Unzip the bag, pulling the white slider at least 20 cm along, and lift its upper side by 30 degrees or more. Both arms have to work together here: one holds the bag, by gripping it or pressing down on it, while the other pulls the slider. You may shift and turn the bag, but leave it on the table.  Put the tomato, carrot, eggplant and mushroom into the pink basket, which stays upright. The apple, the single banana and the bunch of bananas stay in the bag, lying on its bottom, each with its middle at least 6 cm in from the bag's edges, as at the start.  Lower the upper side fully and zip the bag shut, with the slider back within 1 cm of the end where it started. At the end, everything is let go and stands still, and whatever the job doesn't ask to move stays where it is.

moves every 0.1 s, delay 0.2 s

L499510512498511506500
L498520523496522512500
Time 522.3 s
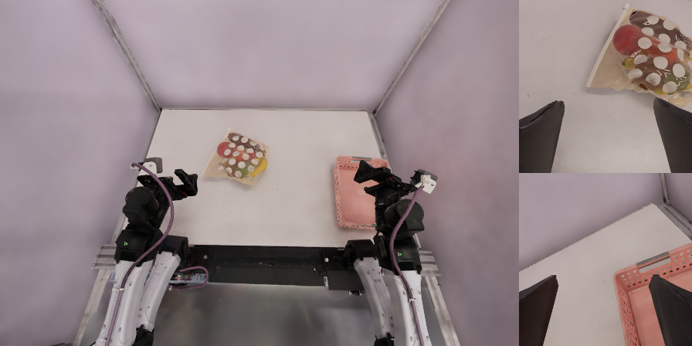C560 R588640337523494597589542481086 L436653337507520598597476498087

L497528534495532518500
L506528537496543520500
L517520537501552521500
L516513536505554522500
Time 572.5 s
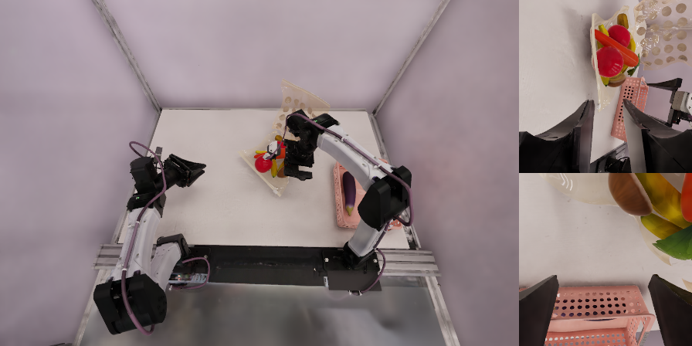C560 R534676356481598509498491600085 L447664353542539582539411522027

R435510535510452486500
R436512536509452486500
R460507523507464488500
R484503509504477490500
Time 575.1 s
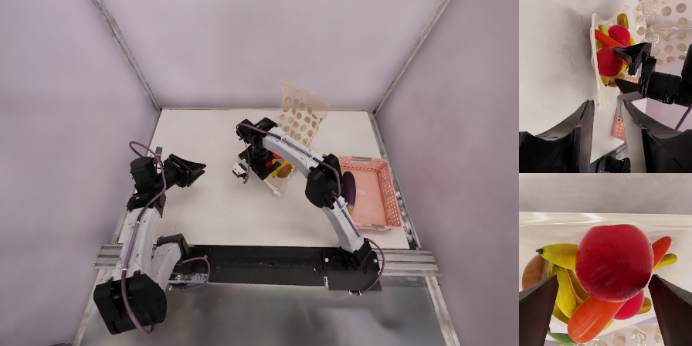C560 R504692371495600508432491572085 L447664353542539582539411522027

R496518504
R497513503
R497510502
R498510501
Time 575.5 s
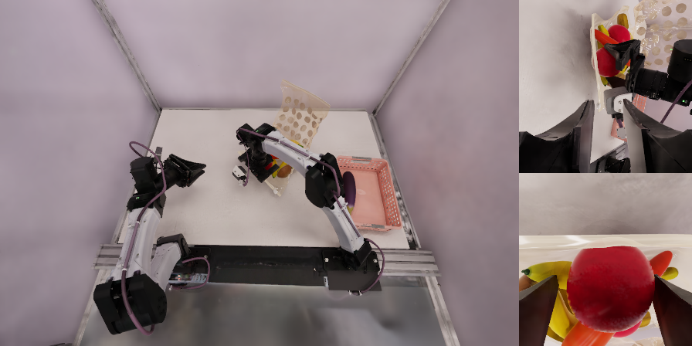C560 R503697372494599509432489572085 L447664353542539582539411522027

R499509500
R500510499499500500494
R500509499498499500494
R500508499498500500488
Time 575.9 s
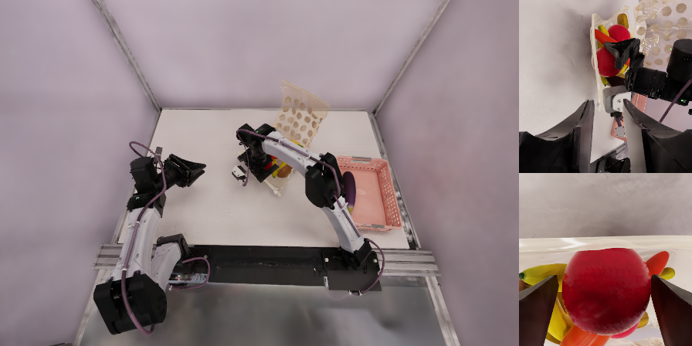C560 R502697372493599510432488572085 L447664353542539582539411522027

R500505499499500500488
R501505499499500499488
R502505498499500499488
R502504498498500499488
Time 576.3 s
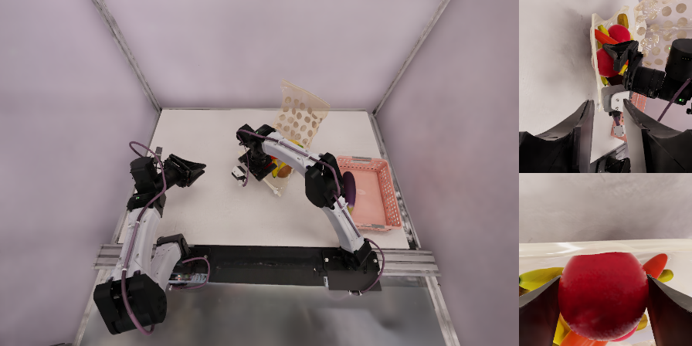C560 R502698373492599511432487572072 L447664353542539582539411522027

R502504498498500499488
R502504498498500499494
R502504498498500499494
R502498498498500499494
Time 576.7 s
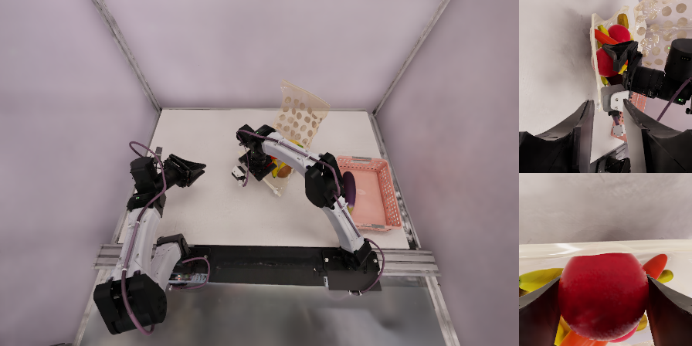C560 R502698373492599511432487572070 L447664353542539582539411522027

R502493498498500499504
R503478497500500500500
R503465496502500502500
R503452497504500503500
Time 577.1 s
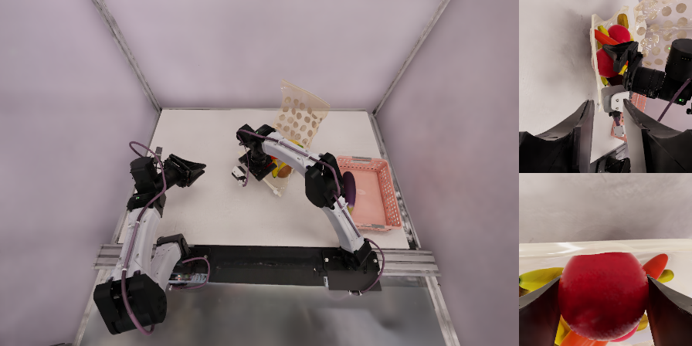C560 R502698372492599510432487572070 L447664353542539582539411522027

R503439498507500505500
R501425500510500508500
R502418499511500509500
R502433499510500507500
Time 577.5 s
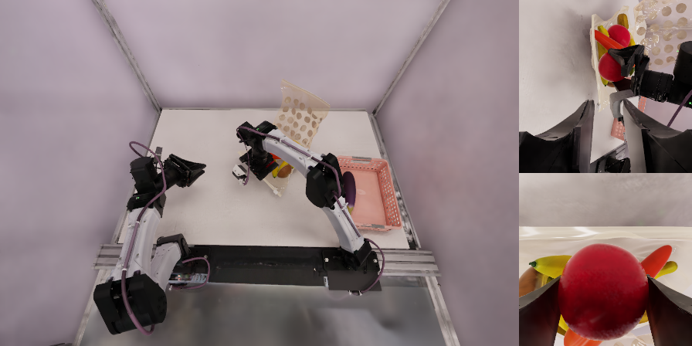C560 R503692371493599508432489572070 L447664353542539582539411522027

R502453500508500505500
R503473499505500502500
R502482500504500501500
R500483502504500502500
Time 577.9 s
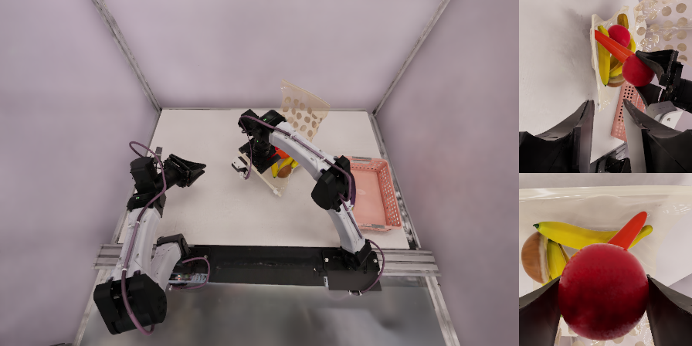C560 R504678370487598514432481571070 L447664353542539582539411522027

R499482503505500502500
R499482503505500503500
R499483504505500502500
R499486503504500502500
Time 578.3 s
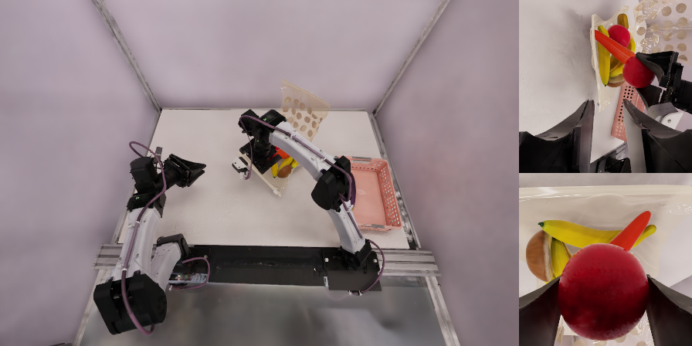C560 R504677370488598513432482571070 L447664353542539582539411522027

R499491502503500501500
R500498501
R500502500
R501504500
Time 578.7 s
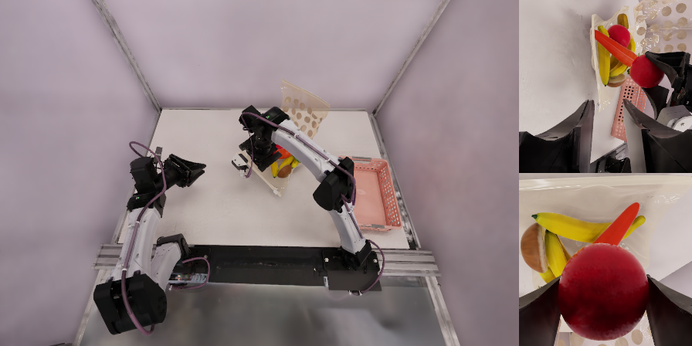C560 R504673371485597517433478571070 L447664353542539582539411522027

R500504499
R500504499
R500504499
R500504500
R500504500
R500504500
R500504500
R500504500
R500504500
R500504500
R500504500
R500503500
R525500489
R549496478
R571489470
